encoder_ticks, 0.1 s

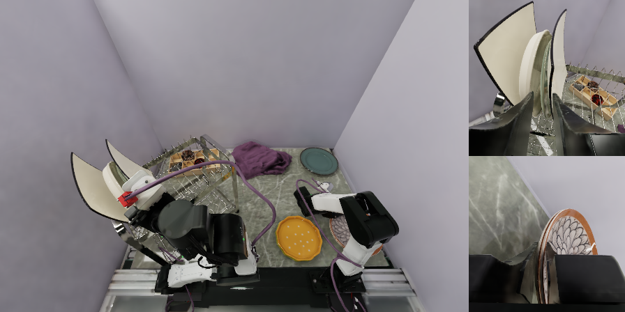R joints 14 103 44 -32 78 37, 263 -399 81, 25 -94 -22, -54 -32 78, 13. L joints 92 34 114 -78 38 -8, 107 299 504, 58 81 3, 81 -58 12, 28. Camera -101 72 880, 67 2 -74, 0 -100 -3
2213,3216,2552,1680,2933,2470,13,3098,2438,3345,1156,2483,1956,28

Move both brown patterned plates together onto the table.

2212,3289,2519,1771,2905,2487,0,3162,2432,3314,1218,2559,1953,28
